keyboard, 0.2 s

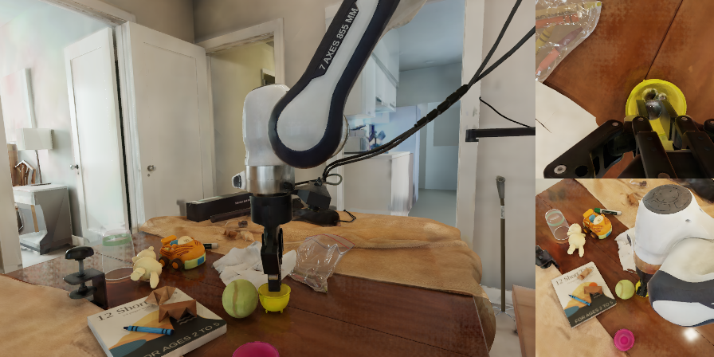R 5 249 510, 2 100 0, -12 0 -99, 19. Camera 297, 0 11 99, 100 3 0

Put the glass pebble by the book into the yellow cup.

> x19
